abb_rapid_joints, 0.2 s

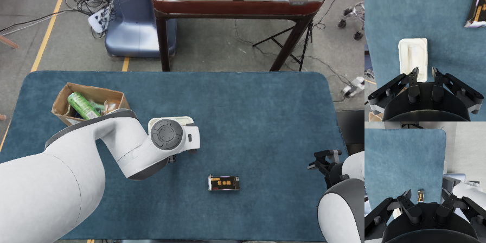R joints -6 -42 -11 -154 -8 112 32, 313 -358 321, 1 -1 -100, -100 -3 -1, 85. L joints -8 14 -17 -138 34 160 -16, 483 12 108, 24 3 -97, -97 -10 -24, 40. Camera 248 -31 867, 39 0 -92, 2 -100 0
T_ROB_R: MoveAbsJ [-6.4,-42.2,-11.2,-153.6,-8.4,112.4,31.7], vmax, fine, tool0;
T_ROB_R: g_MoveTo 84.9;
T_ROB_L: MoveAbsJ [-8.2,13.8,-16.8,-137.8,34.1,159.8,-16.4], vmax, fine, tool0;
T_ROB_L: g_MoveTo 40.0;

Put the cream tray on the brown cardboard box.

T_ROB_L: MoveAbsJ [-9.3,15.7,-15.7,-136.6,36.1,160.7,-18.8], vmax, fine, tool0;
T_ROB_L: g_MoveTo 39.7;
